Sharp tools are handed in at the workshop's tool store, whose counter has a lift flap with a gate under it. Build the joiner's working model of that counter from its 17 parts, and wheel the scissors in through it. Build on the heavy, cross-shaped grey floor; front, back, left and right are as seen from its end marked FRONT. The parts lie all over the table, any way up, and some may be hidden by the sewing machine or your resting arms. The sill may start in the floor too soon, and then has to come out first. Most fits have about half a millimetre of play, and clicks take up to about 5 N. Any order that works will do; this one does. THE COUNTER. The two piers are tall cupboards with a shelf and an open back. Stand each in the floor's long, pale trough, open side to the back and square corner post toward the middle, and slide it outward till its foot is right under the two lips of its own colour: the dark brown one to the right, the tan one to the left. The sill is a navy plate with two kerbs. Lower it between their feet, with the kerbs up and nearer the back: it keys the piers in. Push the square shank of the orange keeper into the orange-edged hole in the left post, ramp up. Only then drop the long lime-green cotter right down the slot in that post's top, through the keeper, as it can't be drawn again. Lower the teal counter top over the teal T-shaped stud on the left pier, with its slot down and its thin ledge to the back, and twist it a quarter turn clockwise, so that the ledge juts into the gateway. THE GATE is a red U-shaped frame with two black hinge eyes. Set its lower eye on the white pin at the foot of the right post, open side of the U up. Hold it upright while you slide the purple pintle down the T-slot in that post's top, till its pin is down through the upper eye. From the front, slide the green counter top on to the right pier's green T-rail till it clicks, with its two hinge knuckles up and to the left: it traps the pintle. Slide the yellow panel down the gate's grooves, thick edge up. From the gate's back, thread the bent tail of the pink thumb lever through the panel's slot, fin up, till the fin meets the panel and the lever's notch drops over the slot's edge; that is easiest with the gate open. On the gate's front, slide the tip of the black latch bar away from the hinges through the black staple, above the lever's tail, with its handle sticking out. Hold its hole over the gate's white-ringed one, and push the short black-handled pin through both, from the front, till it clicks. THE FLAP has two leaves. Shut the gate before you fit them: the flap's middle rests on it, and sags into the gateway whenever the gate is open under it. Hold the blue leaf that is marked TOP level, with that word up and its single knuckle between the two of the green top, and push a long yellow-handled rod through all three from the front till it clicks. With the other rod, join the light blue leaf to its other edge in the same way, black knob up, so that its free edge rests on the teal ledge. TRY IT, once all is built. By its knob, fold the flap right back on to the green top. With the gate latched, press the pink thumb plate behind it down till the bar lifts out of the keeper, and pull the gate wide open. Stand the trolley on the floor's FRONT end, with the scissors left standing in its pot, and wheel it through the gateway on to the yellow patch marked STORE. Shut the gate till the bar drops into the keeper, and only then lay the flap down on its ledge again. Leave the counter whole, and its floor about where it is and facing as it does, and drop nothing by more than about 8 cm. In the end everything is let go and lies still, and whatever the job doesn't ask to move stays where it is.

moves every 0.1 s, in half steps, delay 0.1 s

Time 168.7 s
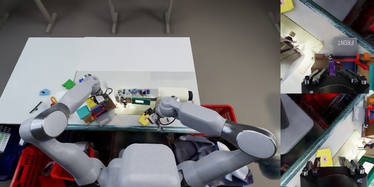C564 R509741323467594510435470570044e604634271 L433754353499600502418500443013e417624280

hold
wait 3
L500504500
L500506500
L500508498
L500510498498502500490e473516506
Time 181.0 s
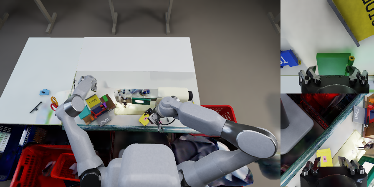C564 R509741323467594510435470570044e604634271 L358791388439579501498500400082e409676314

L512486499
L522470500
L528458503498508498500
L528454506497514494500
L512470505489536487506
L495486508484556480506
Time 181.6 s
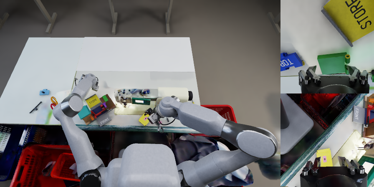C564 R509741323467594510435470570044e604634271 L364786389442582504488497401082e408670312

L484494501482564480500
L486492503486568481500
L490492503489570483500
L488492503491572485500
L488494501495566488500
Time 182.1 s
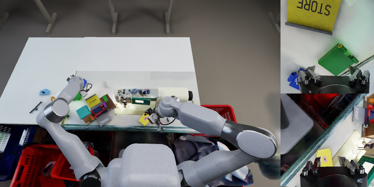C564 R509741323467594510435470570044e604634271 L364786391466592522431491428087e397663302

L486494501499558490500
L488494501501552494500e484492480
L488492505503548494500e493494489
L486492505504550496500
L482492504508548499500
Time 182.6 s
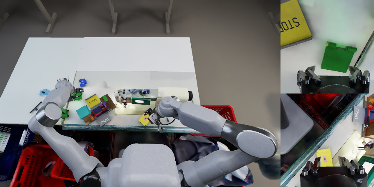C564 R509741323467594510435470570044e604634271 L364786392489594533403498475087e392662296

L486496503508538499500
L490496501506530499500e502502502
L492498501504516500500e507498507
L486502495
L494502495
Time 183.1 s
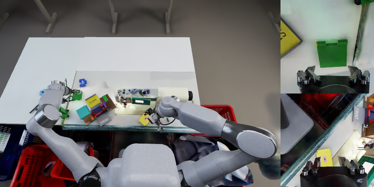C564 R509741323467594510435470570044e604634271 L362785393501592540400500501087e390663295

L496502498
hold
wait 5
L498508502498494500500
L498518504498486500500
L499524508500488500500
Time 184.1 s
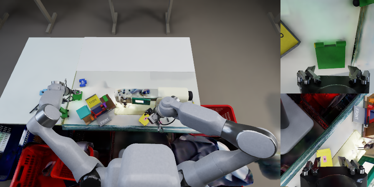C564 R509741323467594510435470570044e604634271 L361787393499592539400499498087e390663296

L503526508500492498500
L501522510
L501516510e516512520
L501508506e515504515
L496502500
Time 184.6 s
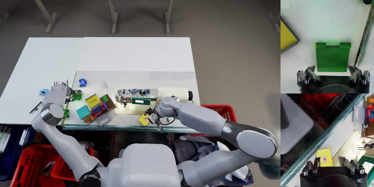C564 R509741323467594510435470570044e604634271 L361792395498592539400500493087e392667299

hold
hold
hold
L500500502500500500460
L500500502500500500460
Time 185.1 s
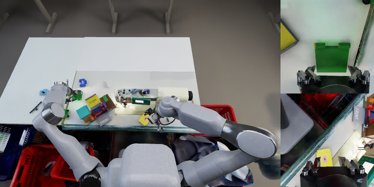C564 R509741323467594510435470570044e604634271 L361792395497592539400500493082e392667300

L500500500500500500460
L500500500500500500460
L500500500500500500460
hold
L500482500
L500464500
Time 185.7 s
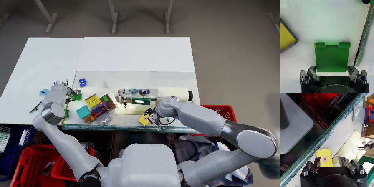C564 R509741323467594510435470570044e604634271 L361792395497592538400500493078e393666299

L520424496500510500490
L541396490500518500490
L556378485500522500490e531404465
L562376481500526500490e541402466
L560378477500526502490
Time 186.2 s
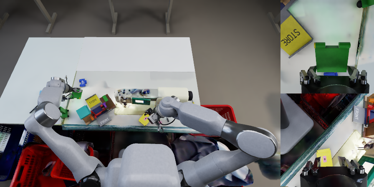C564 R509741323467594510435470570044e604634271 L369772391502593536400500506078e396652293

L560380475500524502490
L579394469500526500490
L591408466502526500490e552422454
L606440457502526498490e558428459
L613462450502526500490
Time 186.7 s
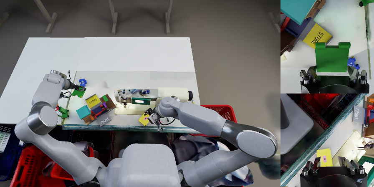C564 R509741323467594510435470570044e604634271 L389748383510593535404500529078e406633283

L617484444500524500490
L621490445500526500490
L627494447502528498490
L625498447502528498490
L625506447502526498490e534474475
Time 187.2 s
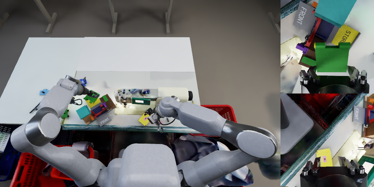C564 R509741323467594510435470570044e604634271 L418746370518593532413500549078e415622274

L625510449502526498490e532478479
L623520447502528498490
L621524449504528498490
L573530468502518500490
L527532492502506500490
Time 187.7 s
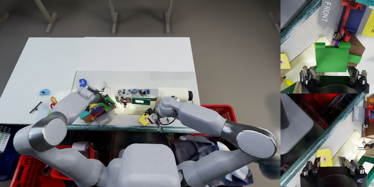C564 R509741323467594510435470570044e604634271 L447751358526592529426500567078e421618271

L499532506e480518522
L502530502e478518520
L502514502
L502504502
L502498504
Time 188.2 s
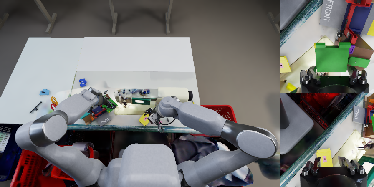C564 R509741323467594510435470570044e604634271 L448757357526592529426499568078e419621275

L504498502
L504498502
hold
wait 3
L498504502498502500490
L498506504
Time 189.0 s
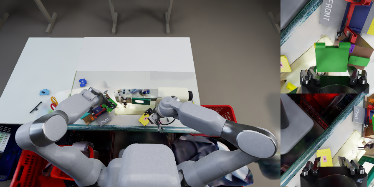C564 R509741323467594510435470570044e604634271 L448757358526592529427499568078e419621275

L497504506
L498502504
L496502502500502500490
L496500500
L496500498498502498490
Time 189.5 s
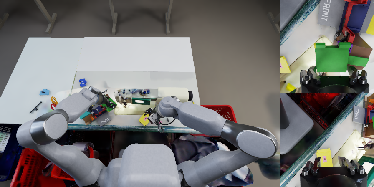C564 R509741323467594510435470570044e604634271 L448758359526592528428499569078e418622276

L494500495
L492500497500506500490
L494500495500512500490
L494500495500514500490
L494500497500514500490
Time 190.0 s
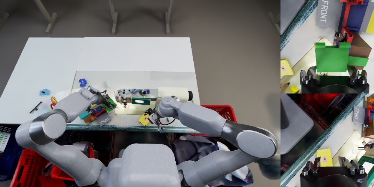C564 R509741323467594510435470570044e604634271 L447758358529592526433500574078e417622276

L494500499500512500490
L492500501500512500490
L492500503500512500490
L490500505500510500490
L491498507
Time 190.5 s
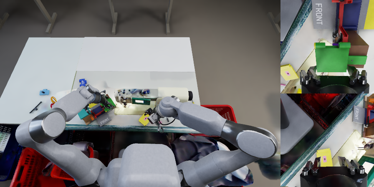C564 R509741323467594510435470570044e604634271 L446758358532592522443500582078e416623277

L491498509
L491498509
L491498509
L491498509
L491498511
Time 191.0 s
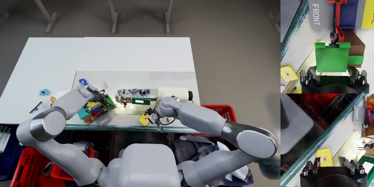C564 R509741323467594510435470570044e604634271 L445758359532592521444500583078e415624279

L491498511
L491498511
L489498513
L489498513
L489498511
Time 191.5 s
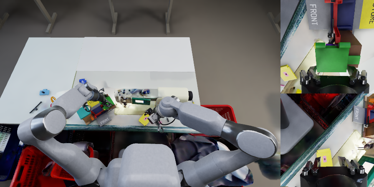C564 R509741323467594510435470570044e604634271 L444758361532592521444501583078e415625280

L491498511
L489498513
L489498513
L489498513
L491498511
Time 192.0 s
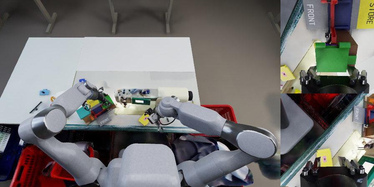C564 R509741323467594510435470570044e604634271 L442758363532592521444501583078e415626281

L491498511
L491498511
L489498513
L491498513
L491498513
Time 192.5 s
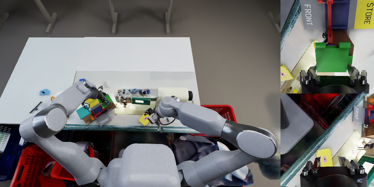C564 R509741323467594510435470570044e604634271 L441758365532592521444501583078e415627282

L491498511
L491498511
L491498511
L491498511
L491498511
